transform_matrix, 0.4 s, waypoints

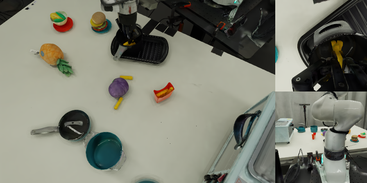R 542 -109 56, 0 -1 -100, 0 100 -1, 10. Camera 890 335 665, -30 -34 -89, -74 68 -1
matrix: -1.000 0.002 -0.004 0.542 0.002 1.000 -0.007 -0.109 0.004 -0.007 -1.000 0.056; gripper: 0.010

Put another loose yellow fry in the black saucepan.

matrix: -1.000 0.002 -0.005 0.542 0.002 1.000 0.003 -0.107 0.005 0.002 -1.000 0.063; gripper: 0.021
